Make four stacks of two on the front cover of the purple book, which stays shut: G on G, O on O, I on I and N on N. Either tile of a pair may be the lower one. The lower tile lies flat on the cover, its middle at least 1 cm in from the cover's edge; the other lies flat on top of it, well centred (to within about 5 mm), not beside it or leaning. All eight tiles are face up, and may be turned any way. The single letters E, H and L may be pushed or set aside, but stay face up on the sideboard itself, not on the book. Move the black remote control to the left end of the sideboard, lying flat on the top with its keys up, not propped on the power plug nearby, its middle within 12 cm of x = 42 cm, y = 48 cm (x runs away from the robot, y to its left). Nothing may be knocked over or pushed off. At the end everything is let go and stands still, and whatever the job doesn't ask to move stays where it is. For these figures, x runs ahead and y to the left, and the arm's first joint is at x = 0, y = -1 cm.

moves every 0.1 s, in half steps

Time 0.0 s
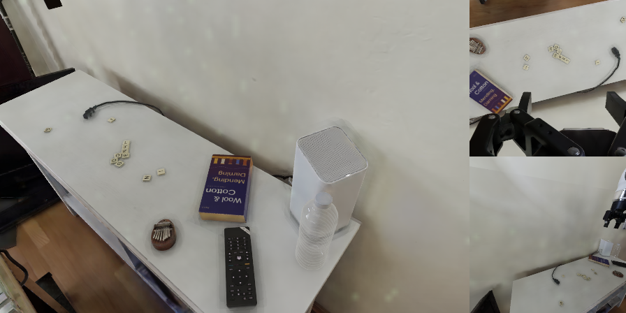C544 R420538387491599510437486577083e342444299

R496510507500498500460
R492520514498496499460
R483552536499494497460
R477578556497492496465
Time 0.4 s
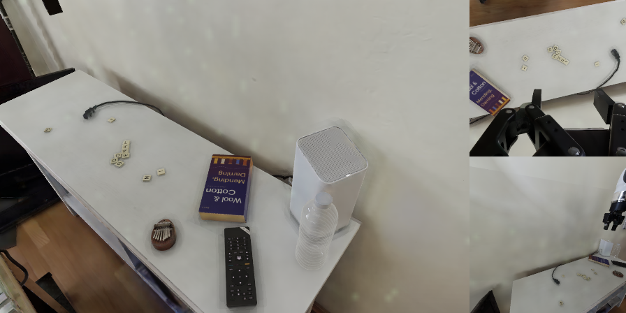C544 R419542389492599510435487575056e343443301

R464612578497492496475
R456634594497492496485
R453646604496492498495
R454650607496492498500
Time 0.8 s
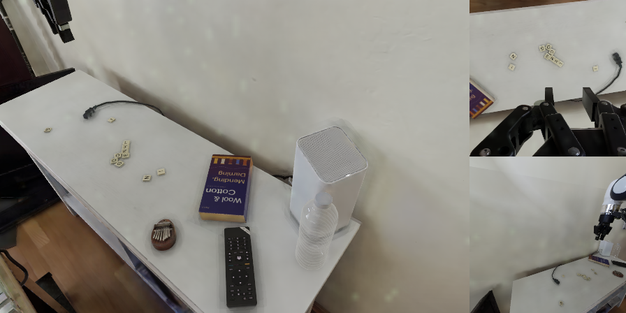C544 R413557400494599508431490572036e350441310

R455652608496492498500
R456652610496492498500
R458652611496492498500
R460650617496492498500
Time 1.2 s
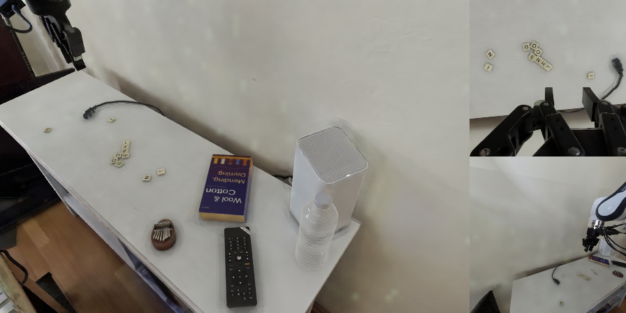C544 R404582415495600505426493567036e363443332

R462650620496492498500
R466654622496490498500
R466656622496490498500
R466656622496490495500
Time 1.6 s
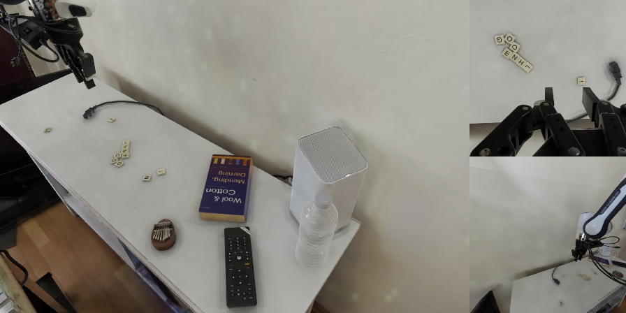C544 R396603430496600503422495563036e372452355

R469650615496492495500
R473642608496492495500
R484626593498492495500
R492614582498492495500
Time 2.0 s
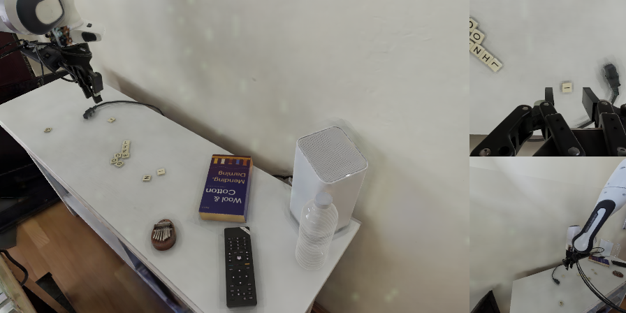C544 R389623442497600500419497558036e376466373

R499594565498492495500
R504578552498494495500
R508556541501496494500
R511540531501496494500
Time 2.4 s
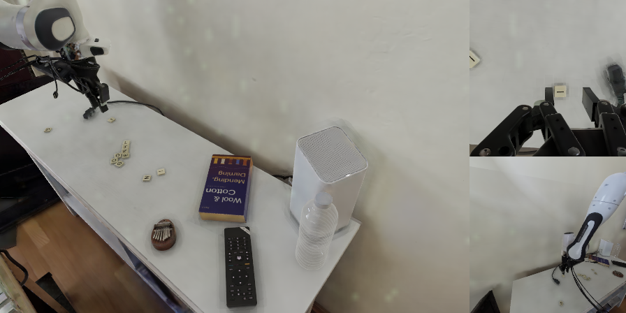C544 R388634447498600499417499555036e376476382

R513522523
R513510518
R512502516
R511498513
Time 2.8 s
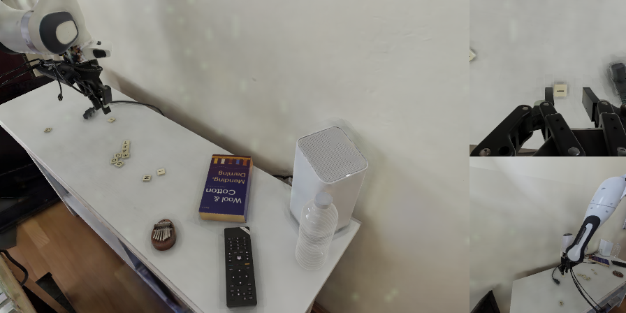C544 R388636449499600499416500554036e375479384

R509498509
R503500506
hold
hold
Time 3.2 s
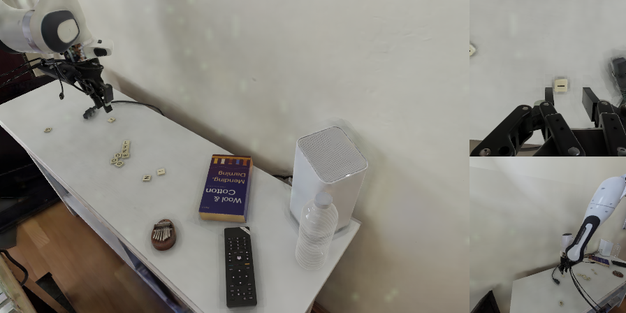C544 R389636450500600499416501555036e375479384

hold
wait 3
R505508503
R510518507
R510538507
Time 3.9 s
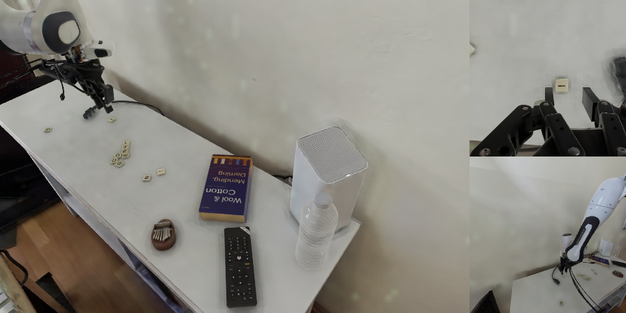C544 R390637450501600499416501555036e375480385

R509556509
R505560507
R503556506
R502542505
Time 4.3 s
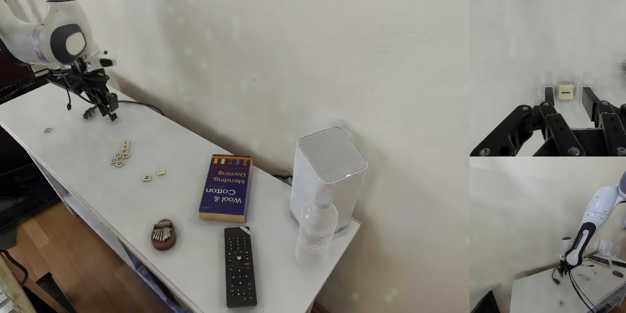C544 R390645451500600499417501555036e376486388

R502528505
R502514505
R502504505
R503500504
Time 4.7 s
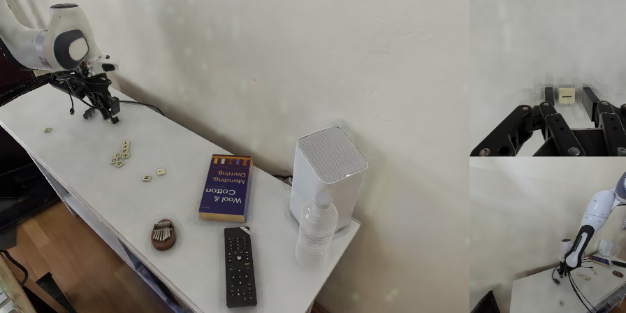C544 R390647451500600499417501555036e377488389

hold
hold
hold
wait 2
R499498497
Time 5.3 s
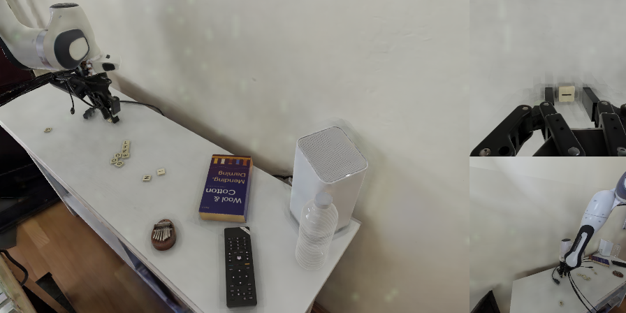C544 R391647452500600500417501555036e377488389

R499498497501498503464
R499498497501498503464
R499498497501498503466
R498498499501500503476
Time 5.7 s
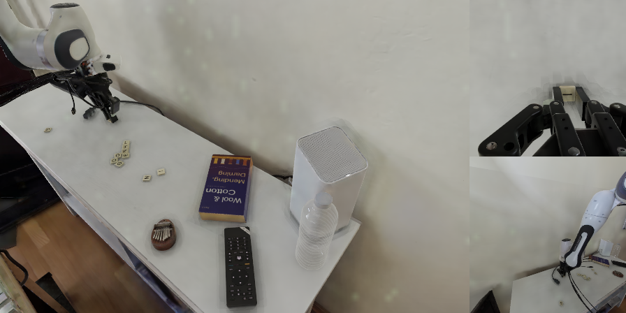C544 R391647451500600500416501554018e377488389

R498484499499500502482
R496472498499500502482
R505438491500498500482
R512408482500496500490
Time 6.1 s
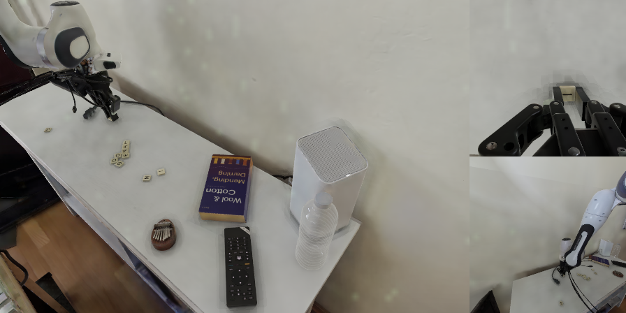C544 R392645453501600501416500554018e378487388

R540400447499492502490
R565402413496490503490
R593428378496488503490
R609452357495486502490
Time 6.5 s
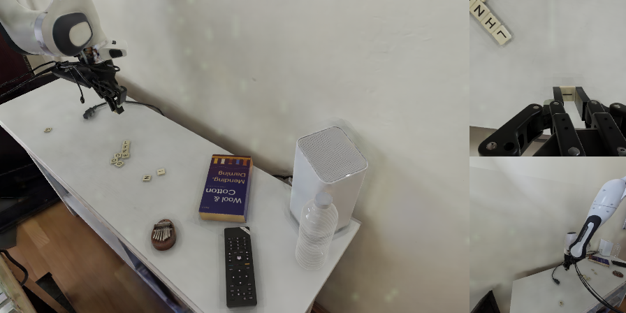C544 R404635444501600501413500550018e383478380

R614472348496484503490
R614480352499482502490
R612482360501482503490
R611482367502480501490
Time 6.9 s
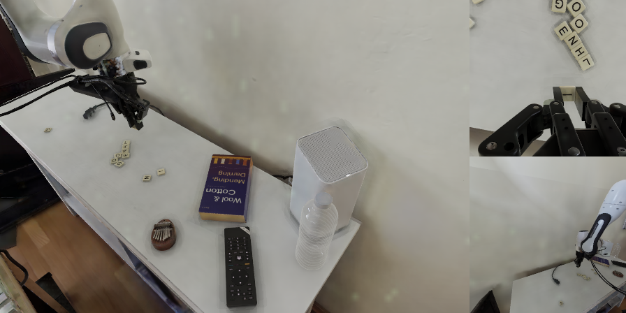C544 R424634422500600499409501542018e394473370

R611482371502480501490
R611482374502480501490
R611482374504480502490
R615482376504480500490
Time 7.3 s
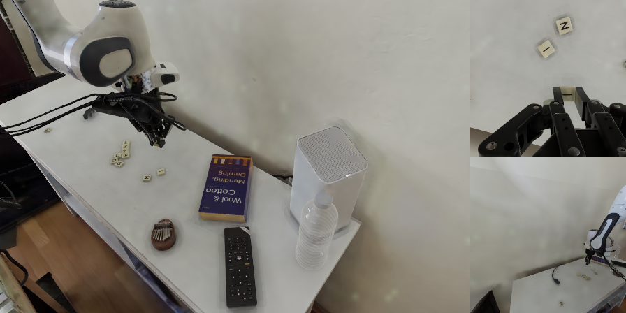C544 R441634404500600498406500534018e404472360

R615482376503480499490
R617484377503480499490
R616486387503480499490
R616488395502480501490
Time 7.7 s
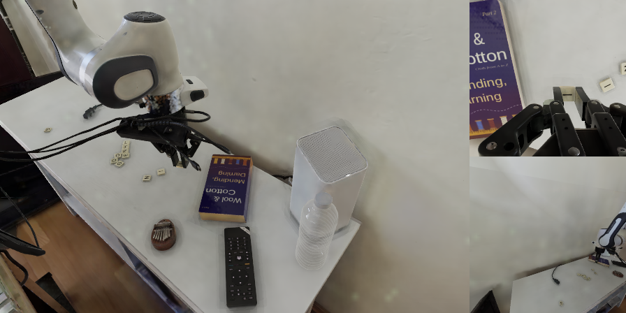C544 R462633381500600500403500523018e413472345

R605494407501482503490
R595502417499484502490
R577520437499486502490
R562534452499486502490
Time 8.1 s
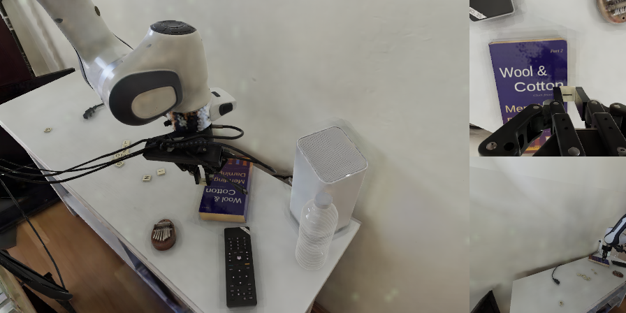C544 R477632367501600500401501516018e419474335

R537544477500490504490
R521550495500494504490
R508542507
R505534512
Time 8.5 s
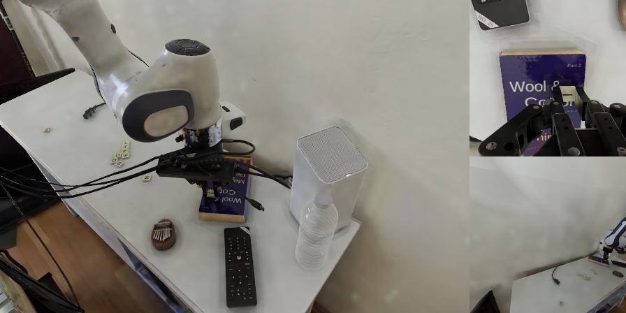C544 R479638364500600500401500513018e423479333

R506520510
R507510508
R508504507
R506500506
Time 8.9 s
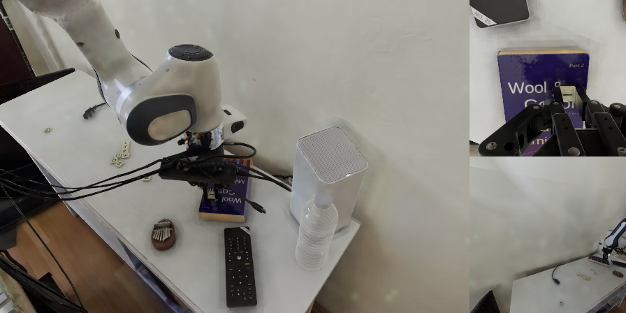C544 R480640364499600500401499513018e424481333

R503500506
hold
hold
hold
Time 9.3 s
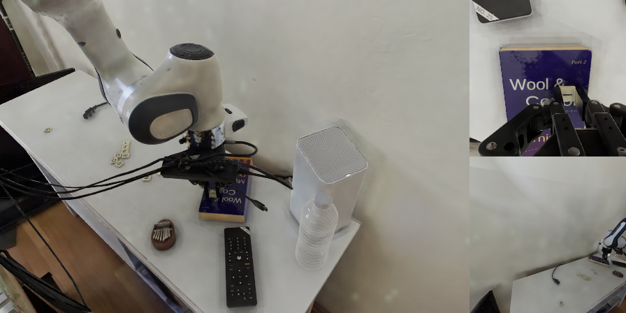C544 R480640365500600500401500512018e424481334

hold
hold
hold
hold
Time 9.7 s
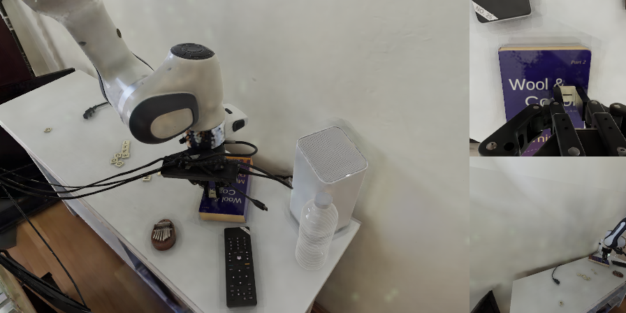C544 R480640365499600500401499512018e424481334

R499500497500500500518
R499500497500500500518
R499500497500500500518
R499500497500500500518
